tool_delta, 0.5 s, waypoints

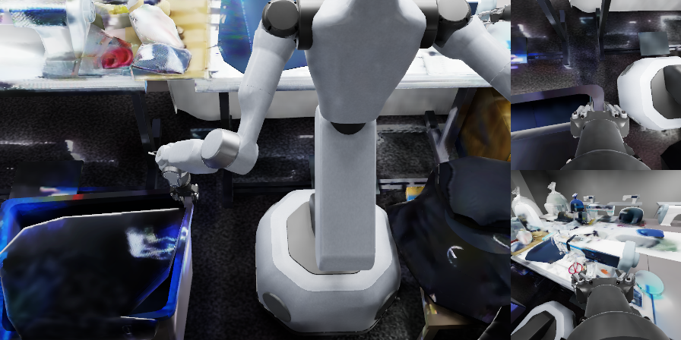R 699 1140 1511, -36 61 71, 90 2 43, 90. L -223 1634 1135, 8 99 13, 100 -7 -4, 33. Camera 1385, 0 79 62, 100 0 0

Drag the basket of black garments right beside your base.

L520519502497504501497
